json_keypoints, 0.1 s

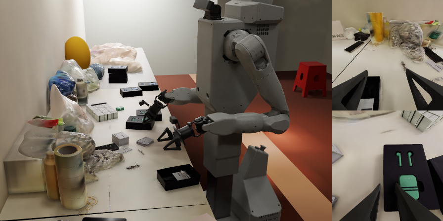R 367 -332 55, 54 -31 -79, -49 -87 0, 35. L 450 232 164, 94 -4 -34, -4 -100 1, 90. Camera 976 1692 897, -33 -88 -34, -94 35 0
{"right": {"points": [302.0, -295.6, 149.2, 380.0, -308.5, 54.9, 353.1, -356.0, 54.9]}, "left": {"points": [337.4, 236.6, 204.9, 448.0, 177.3, 164.1, 452.1, 286.8, 163.4]}}

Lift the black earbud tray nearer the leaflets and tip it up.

{"right": {"points": [302.2, -295.5, 142.2, 380.2, -307.7, 47.7, 353.2, -355.8, 47.7]}, "left": {"points": [337.5, 236.7, 205.0, 447.9, 177.4, 164.1, 452.2, 286.7, 163.4]}}
